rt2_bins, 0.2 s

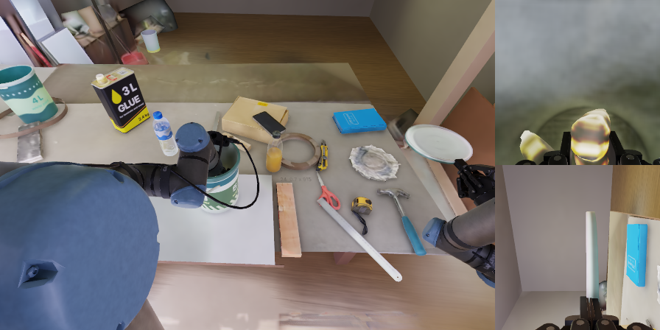R 469 -608 222, 100 9 -1, 0 -1 -100, 3. L 531 114 88, 37 -10 -92, -27 -96 0, 34. Camera -1 3 746, 67 1 -75, 0 -100 -1

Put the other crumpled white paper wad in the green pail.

0 128 128 128 128 128 128 255 128 128 128 128 128 128 121
